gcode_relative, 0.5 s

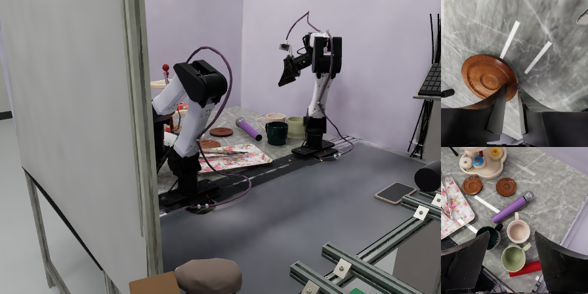R 240 -355 257, 72 51 -47, 58 -82 0, 87. L 191 327 22, 31 -18 -93, -85 -49 -19, 18. Camera -881 879 583, 73 -58 -36, -62 -78 0

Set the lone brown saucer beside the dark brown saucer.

T1 G91 G1 X0.0 Y0.0 Z0.0 A0.0 B0.0 C0.0 S87.0
T2 G91 G1 X-3.1 Y-1.2 Z11.4 A-0.1 B0.7 C0.1 S0.0
